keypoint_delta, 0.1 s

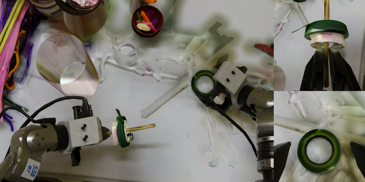R 195 823 156, -58 69 42, 59 0 81, 81. L -51 739 28, 74 66 10, 15 -2 -99, 7. Camera 864, 2 99 16, 100 -2 0

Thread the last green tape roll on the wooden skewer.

R499514499497499496502500504 L500500500499500507501500493
